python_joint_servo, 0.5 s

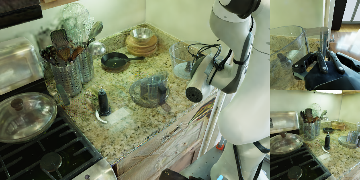R joints -14 11 -11 -158 -132 115 -3, 359 -347 109, 32 -91 -26, -95 -31 -7, 20. Camera -137 531 797, 60 -45 -66, -60 -80 0
arm.servo_j([-0.242, 0.188, -0.197, -2.749, -2.301, 2.001, -0.060])
arm.gripper.move(0.020)

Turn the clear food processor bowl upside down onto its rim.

arm.servo_j([-0.210, -0.116, -0.197, -2.696, -1.664, 2.380, -0.630])
arm.gripper.move(0.000)
